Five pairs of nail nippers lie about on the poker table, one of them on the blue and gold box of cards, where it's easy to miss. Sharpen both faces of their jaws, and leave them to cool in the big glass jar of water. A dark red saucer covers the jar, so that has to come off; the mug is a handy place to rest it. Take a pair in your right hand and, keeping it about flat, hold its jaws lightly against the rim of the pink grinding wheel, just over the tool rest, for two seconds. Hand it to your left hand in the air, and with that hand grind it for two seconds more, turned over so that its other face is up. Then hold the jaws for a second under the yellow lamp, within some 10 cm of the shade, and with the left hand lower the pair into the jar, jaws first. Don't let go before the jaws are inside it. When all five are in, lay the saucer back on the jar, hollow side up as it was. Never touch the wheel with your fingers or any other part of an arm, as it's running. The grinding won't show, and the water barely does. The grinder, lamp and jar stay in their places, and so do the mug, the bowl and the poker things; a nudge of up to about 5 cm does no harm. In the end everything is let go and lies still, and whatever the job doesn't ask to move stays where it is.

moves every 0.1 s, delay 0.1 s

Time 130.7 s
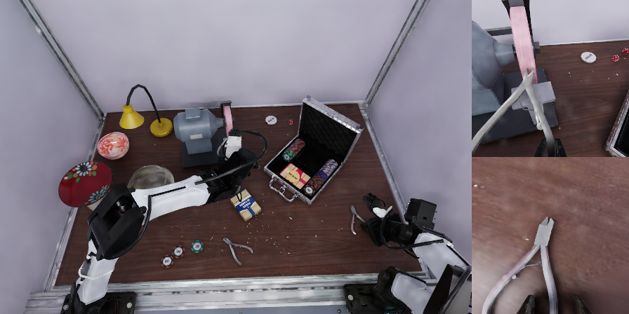C556 R601719330477583551591500541034 L495685381509545589600499491008

L499507499
L499507499
L498507499
L498507499
L498507499
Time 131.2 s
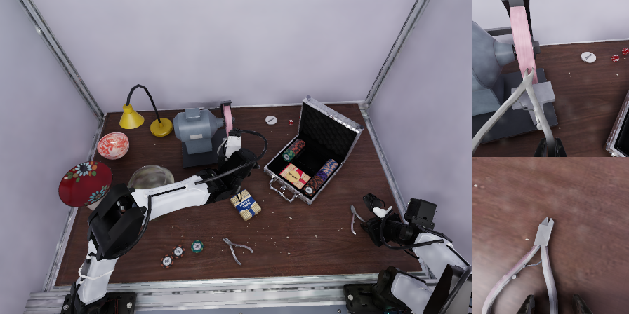C556 R601719330477583551591500541034 L495685381509545589600499491008

L498507499
L498507499
L498507499
L498507499
L498507499
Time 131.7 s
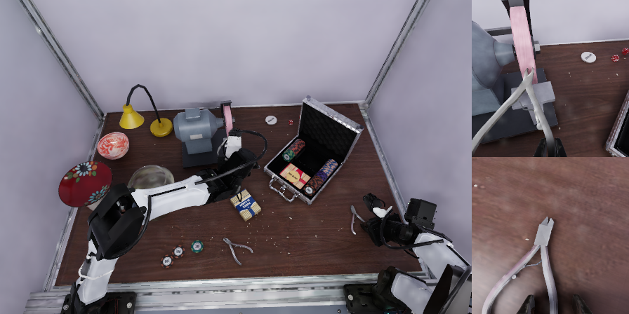C556 R601719330477583551591500541034 L495685381509545589600499491008

L498507499
L498507499
L498507499
L498507499
L498507499
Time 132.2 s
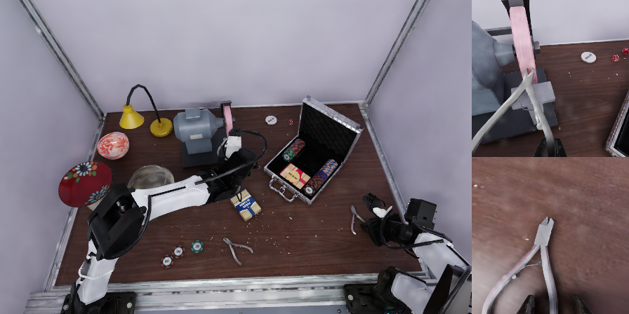C556 R601719330477583551591500541034 L495685381509545589600499491008

L498507499
L498507499
L498507499
L498507499
L498507499
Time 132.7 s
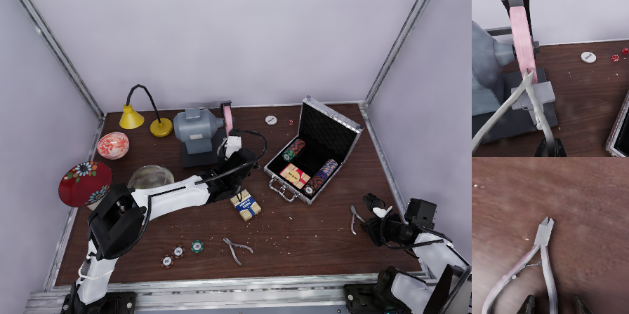C556 R601719330477583551591500541034 L495685381509545589600499491008

L498507499
L498507499
L498507499
L498507499
L498507499
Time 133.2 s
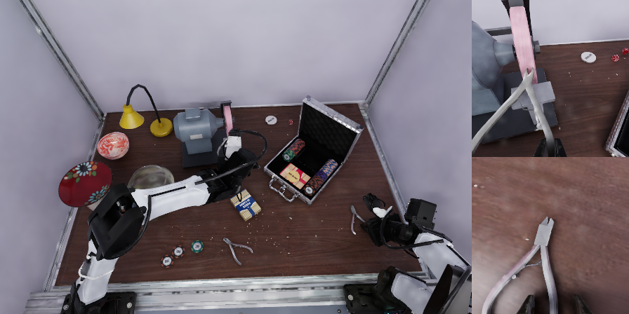C556 R601719330477583551591500541034 L495685381509545589600499491008

L498507499
L498507499
L498507499
L498507499
L498507499
L498507499
L498507499
L498507499
L498507499
R500501499499500499465 L497504493498500503493
R500501499499500499465 L495501488497501503493
R501501499499500499480 L483493475493503504493
R503501499499500499494 L471486463490506506493
R503501500499500498494 L449480453485509507493
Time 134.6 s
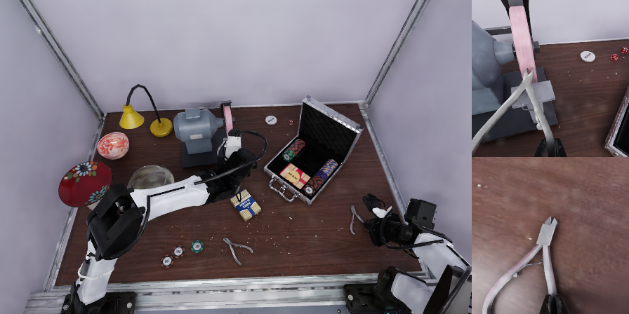C556 R600719329476583550591501541006 L494685380510546588599499489008

R503501500499500498494 L434477449481512509493
R502501500 L425482448479514510493
R503501500 L422492449477516512493
R502501497498501499494 L421506450475517514493
R501500495496501500494 L422516450473519515493
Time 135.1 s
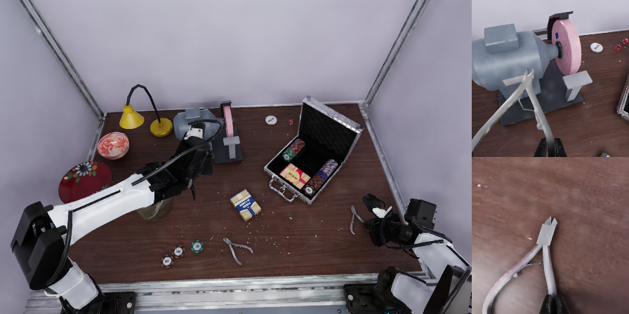C556 R600719329476583550591501541006 L468668370518557580598497481008

R499488495495503500494 L422519453472519514493
R496476494494505501494 L423519455473519513493
R482459504496506500494 L431519463477516511493
R468443517500507501494 L440522468481513509493
R449434536507504503494 L462525474484510507493
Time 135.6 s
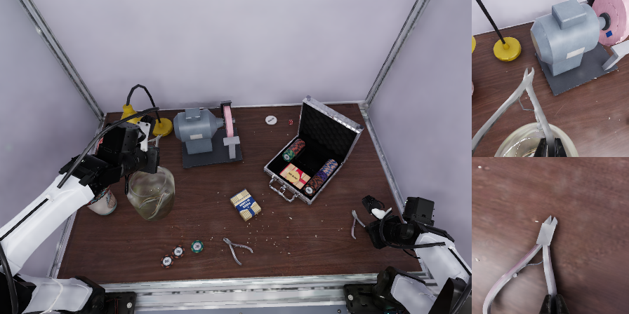C556 R598717325481589540592502540006 L434663365519571568596500473008

R439431549513505505494 L478527478487508505493
R429439551513504507494 L496526478488507503493
R422444552513504509494 L504524477489507502493
R418450553512504511494 L507522477489506502493
R414450554513503512494 L507521478490505502493
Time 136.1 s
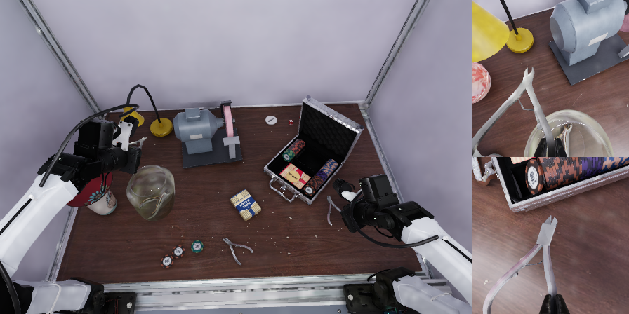C556 R575703333483591539588495548006 L424664365520574565595502470008

R410450556514502514494 L506521478490504502493
R406446557515501515494 L506521478490503502493
R403448557514500516494 L505519480491503502493
R402451554512499516494 L504512484493502502493
R403453552510498516494 L504505490496502501493
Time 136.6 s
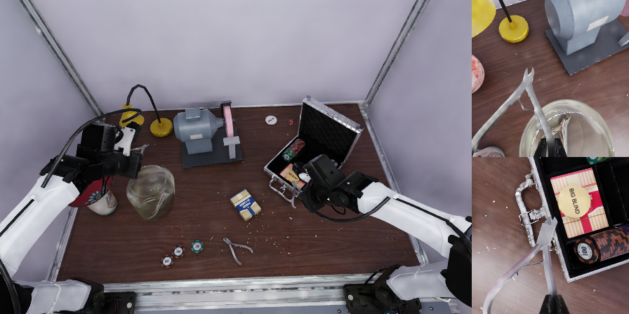C556 R547697346485590540585492552006 L424668361520578559595501468008

R404455551509498516494 L503501495
R407458551507498515494
R410460552506498514494
R422465551506499514494 L500498502
R434469548506499515494 L500498502
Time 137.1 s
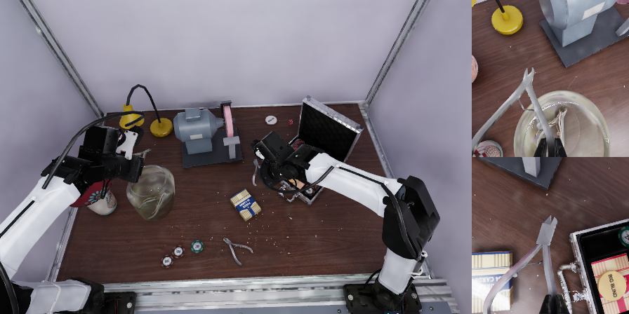C556 R517692364481588543583491555006 L425670359520580556594500466008

R454472535505500514494 L500498502
R466471526505500515494 L500498502
R475469517505500515494 L500498502
R478466513506500515494 L500498502
R476465512506499516494 L500498502
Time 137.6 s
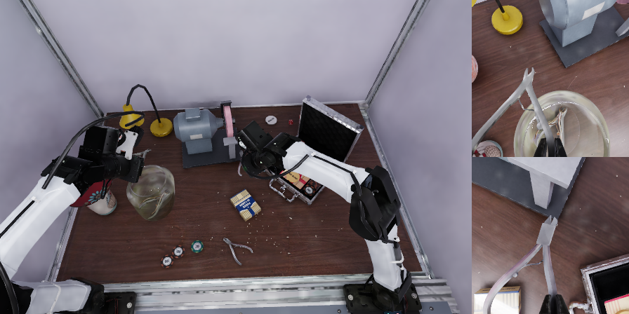C556 R508694373482589542583491555006 L425670359520580556594500466008

R476465513506499516494 L500498502
R475465513506499516494 L500498502
R475465513506500516494 L500498502
R477468511506499515494 L500498502
R482477508504499512494 L500498502
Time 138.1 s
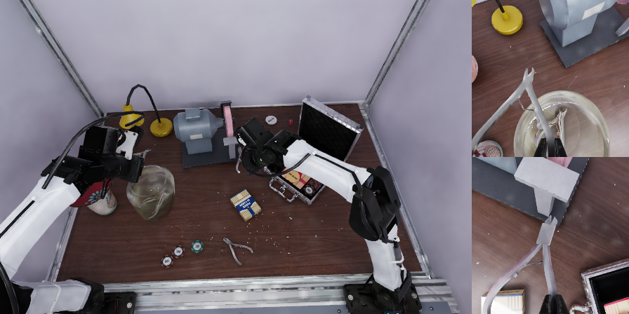C556 R506690374478587544584493555006 L425670359520580556594500466008

R488486504503499508494 L500498502
R492488503502500506494 L500498502
R496490502502500503494 L500498502
R498492501 L500498502
R500493501 L500498502
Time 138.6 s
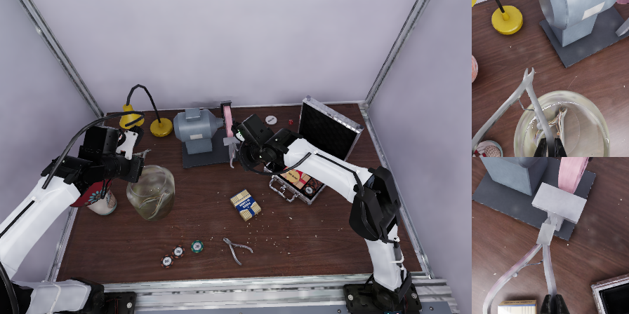C556 R502687376470584546584500555006 L425670359520580557594500466008

R501495500 L501499501
R502497499
R502498499
R502498499
R502498499
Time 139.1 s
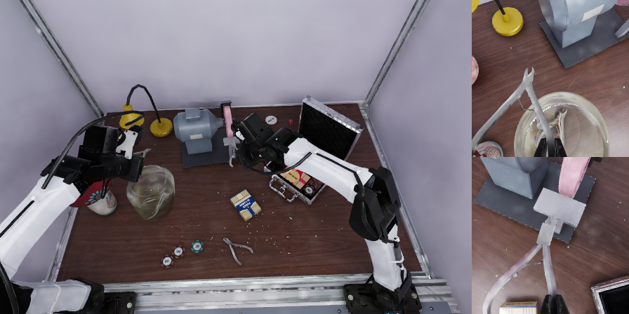C556 R501686376470583546584500555006 L425669359520580557594500466008

R502498499
R503498499
R503499500
R502499500
R502501499
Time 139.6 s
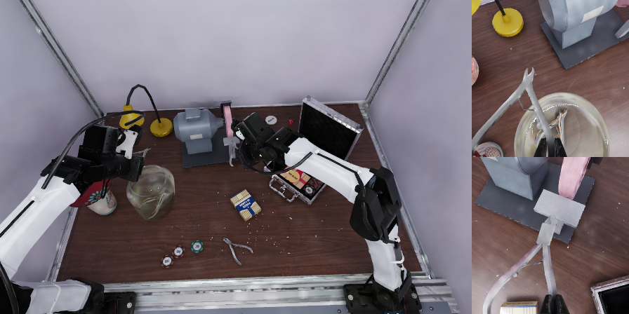C556 R502685376469583546584500555006 L425669359520579557594500466008

R502503499
R501502500
hold
hold
hold
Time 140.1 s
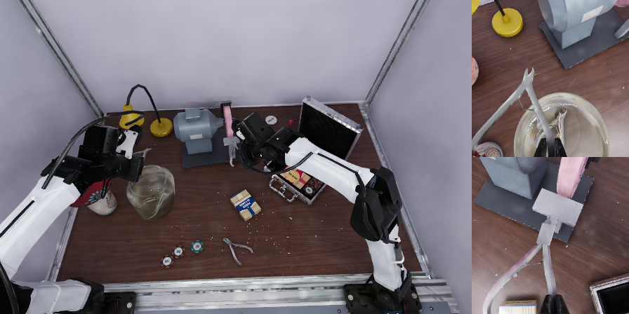C556 R502685376470583547584500555006 L425669359520579557594500466008

hold
hold
hold
hold
hold
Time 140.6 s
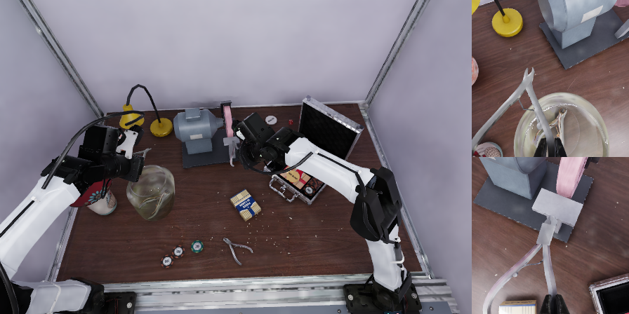C556 R502685376470583547584499555006 L425669359520579557594500466008

hold
hold
hold
hold
hold
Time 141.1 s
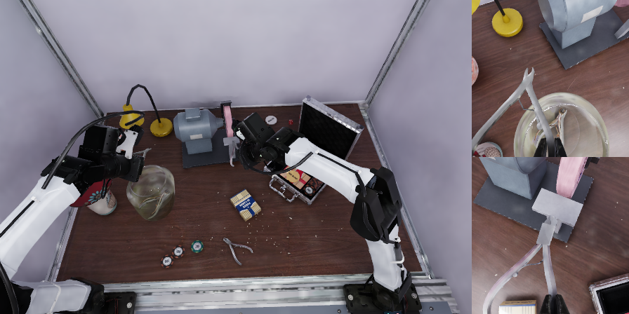C556 R502685376470583547584499555006 L425669359520579557594500466008

hold
L497501504500501500493
L494501508500502500493
L483503519
L474504529500503500493
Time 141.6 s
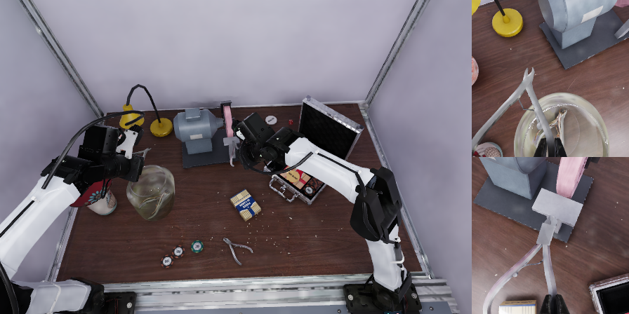C556 R502685376470583547584499555006 L425669359521579557594500466008

L466504538
R501502500 L465501541502504500493
R500502501499500500494 L473498535503504499493
R499503502498499500494 L479497529502504499493
R495503510497499501494 L489496519502504499493
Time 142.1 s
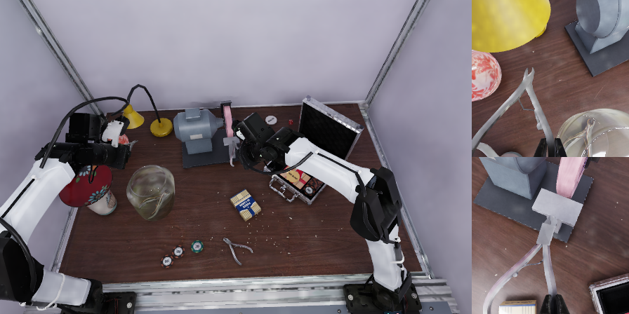C556 R502685376470583547584499555006 L411673371518581556595500469008

R492504517495499502494 L496495512502504499493
R490508522495499502494 L499496506501504499493
R492518520494499500494 L500496504501503499493
R495522511494498499494 L499496504501503499493
R496520506495498499494 L499497504
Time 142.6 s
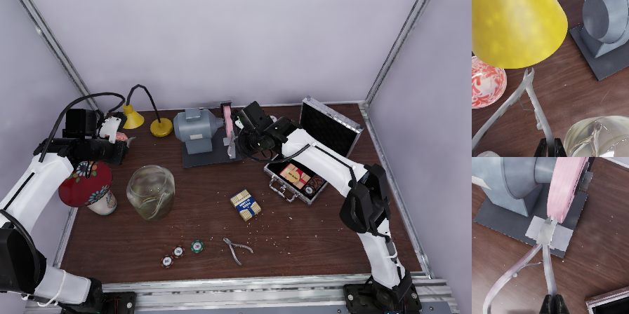C556 R500682384469582548585502553006 L409672374519580557595501468008

R496516503496497499494 L499497504
R495512504497497500494 L499500502
R494512506497497500494
R496515506497498499494
R497516506497498499494 L500501498
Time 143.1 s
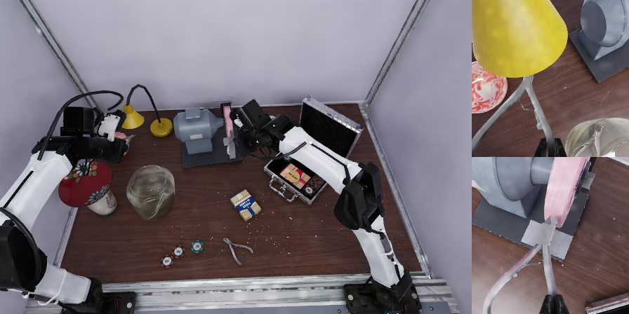C556 R500684386468583546585502553006 L409671375521579557594500466008

R497517504496498499494 L500502498
R497515503497498499494 L499502492497501501493
R497515504497498499494 L498502487495502502493
R498515503 L499499469490505505493
R498515504 L500494454486507506493
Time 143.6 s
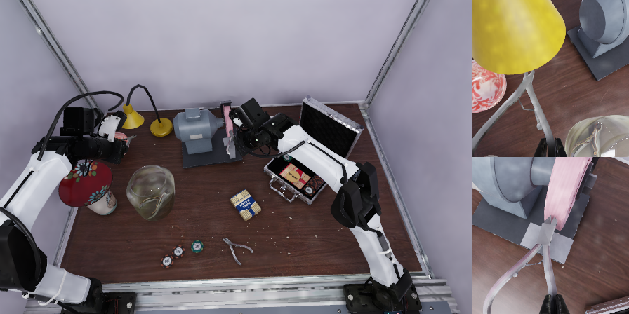C556 R499684387468583545584503554006 L409672374521581555593500464008

R499515504 L504485435482511509493
R500515504 L507476420480514511493
R501514503 L512469413480515512493
R502511503 L516469410479516513493
R503509504 L519473420480515513493
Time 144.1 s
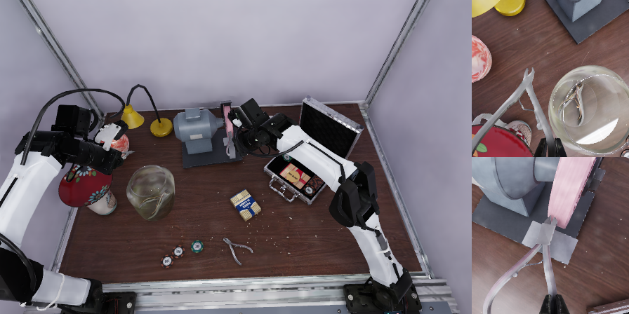C556 R498686387467584543583504556006 L412664356521590538588500452008

R503508504 L519478430481513514493
R503508504 L516496453484509513493
R503508504 L513513473485505513493
R503508504 L508534491484500513493
R503507504 L507544503484498514493
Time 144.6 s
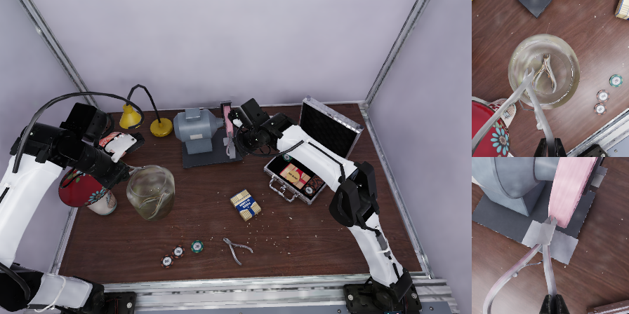C556 R499686387467584542583504556006 L423657340517596522577501437008

R503506504 L507546507485497514493
R502503504 L508547507486498515493
R502499504 L507543507488498513493
R501495504502502501494 L506538505490498512493
R501493504502502501494 L502525502493498509493
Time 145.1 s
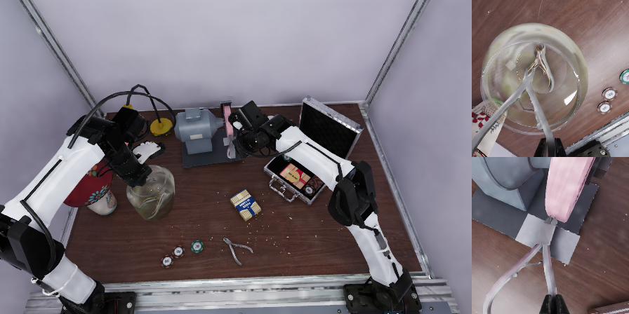C556 R499690387468586540583504556006 L428674345505600504577499436008

R501493504502502501494 L500515498495498508493
R501493503502502501494 L498507496497499506493
R501493503502502501494 L497503495498499505493
R501493503502502501494 L497501494499499505493
R501493503502502501494 L497500494499499505493
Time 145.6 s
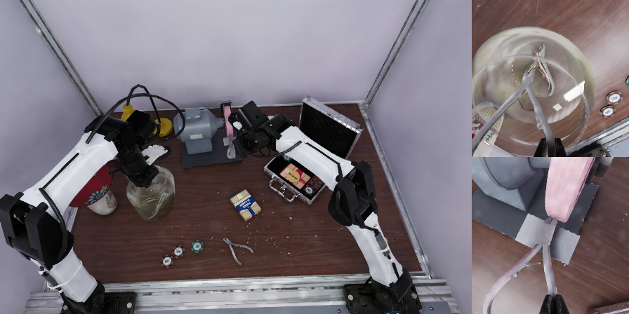C556 R499690387468586540583504556006 L429679346502600499577498437008

R501493503 L497500494499499505493
R501493503 L497500494499499505493
R501494503 L497500494499499504493
R501494503 L496500495499499503493
R501494503 L496500497
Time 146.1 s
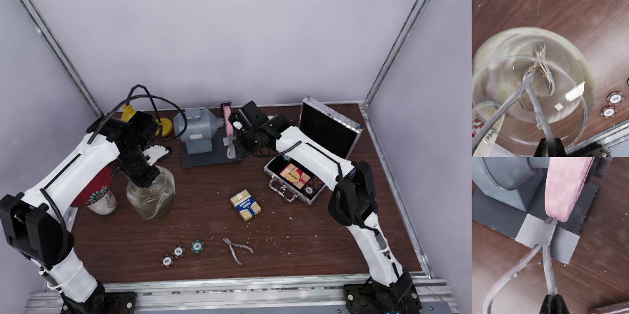C556 R499690387468586541583505556006 L429679346499600500578501437008

R501494503 L497500496
R501494503 L498500496
R501494503 L499500497
R501494503 L499500498
R500494502
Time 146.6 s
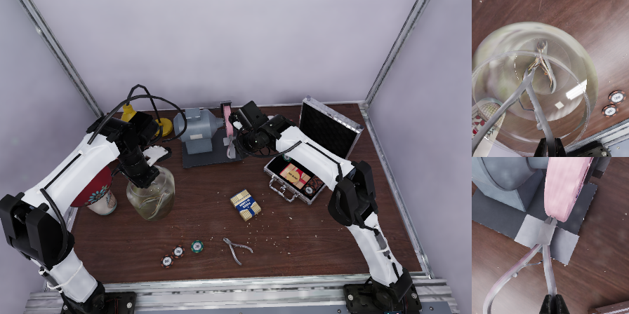C556 R499690387468586541583505555006 L428679346498600500578502438008

R500495502
R500495502
R500495502
R500495502
R500495502
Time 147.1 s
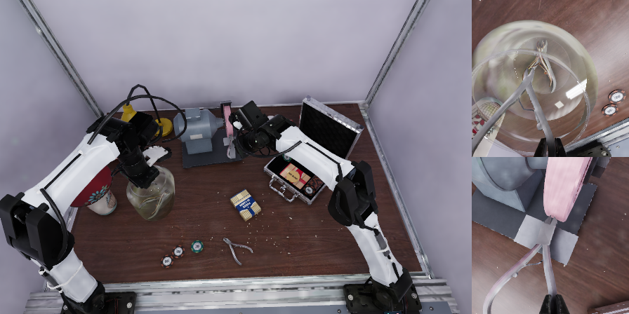C556 R499690387468586541583504555006 L428679345498600499578501438008

R500495502
R500495502
R500495502
R500495501
R500495501
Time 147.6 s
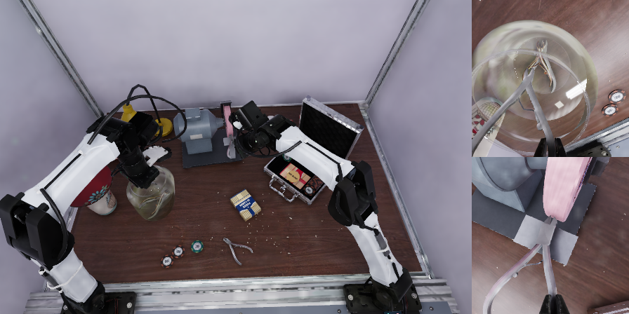C556 R499690387468586541583504555006 L428679345498600499578501438008

R500495501
R500496501
R499496501
R500496501
R499496501
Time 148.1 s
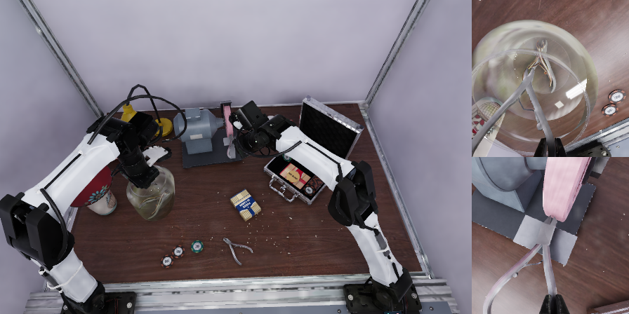C556 R499690387469586541583504555006 L428679345498600499578501438008

R499496501
R499497501
R499497501
R499497501
R499498501
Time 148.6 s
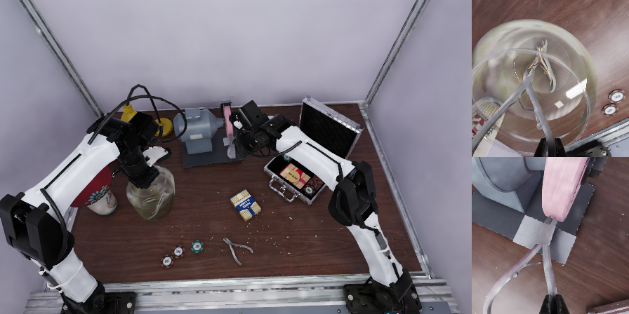C556 R499689387469585542584504555006 L428679345498600499578501438008

R499498501
R499498501
R499498501
R499498501
R499498501
